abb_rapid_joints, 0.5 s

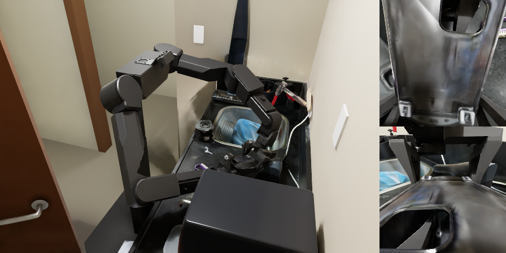R joints -34 34 70 -88 -45 2 -4, 568 -31 86, 59 78 -21, 80 -60 -1, 21. L joints 80 -6 -107 44 14 -70 22, 606 12 102, -29 -40 -87, -81 58 0, 92. Torso joints 0. Base. Camera 688 -984 959, -29 77 -56, 93 36 0
T_ROB_R: MoveAbsJ [-33.7,34.3,69.7,-87.7,-45.5,1.7,-3.9], vmax, fine, tool0;
T_ROB_R: g_MoveTo 20.8;
T_ROB_L: MoveAbsJ [79.7,-6.2,-106.6,44.1,13.8,-70.1,22.1], vmax, fine, tool0;
T_ROB_L: g_MoveTo 92.3;
Set_torso [0.0];
Set_base [0.0,0.0,0.0];

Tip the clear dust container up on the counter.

T_ROB_R: MoveAbsJ [-32.7,39.8,69.6,-90.7,-45.4,1.9,-5.4], vmax, fine, tool0;
T_ROB_R: g_MoveTo 21.8;
T_ROB_L: MoveAbsJ [79.7,-6.0,-106.8,44.0,13.5,-70.1,22.5], vmax, fine, tool0;
T_ROB_L: g_MoveTo 81.8;
Set_base [0.0,0.0,0.1];
